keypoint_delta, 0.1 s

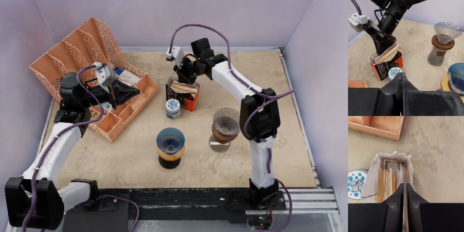R 27 831 635, -65 68 33, 37 -8 92, 4. L -123 670 464, 92 4 38, 38 -2 -92, 0. Camera 966, 0 88 48, 100 0 0

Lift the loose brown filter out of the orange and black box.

R497505503503501504500502495 L500500500500500500500500500
